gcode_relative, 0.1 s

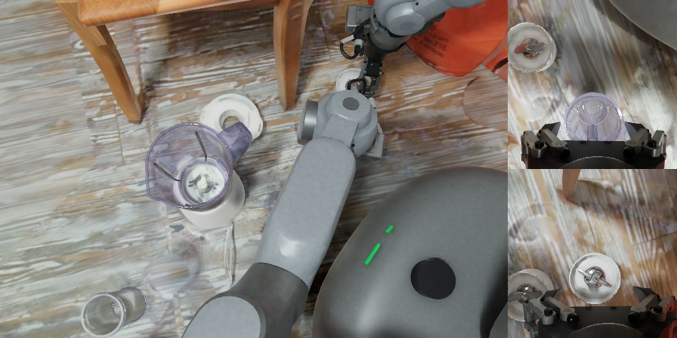R 414 -294 91, 1 0 -100, 57 -82 0, 95. L 364 -61 114, 1 -1 -100, -50 86 -1, 86. Camera 345 157 1007, 12 -15 -98, -77 -64 0

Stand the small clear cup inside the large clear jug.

T1 G91 G1 X-1.0 Y-0.1 Z-0.7 A0.0 B0.0 C0.0 S96.6
T2 G91 G1 X0.0 Y0.0 Z0.0 A0.0 B0.0 C0.0 S45.0
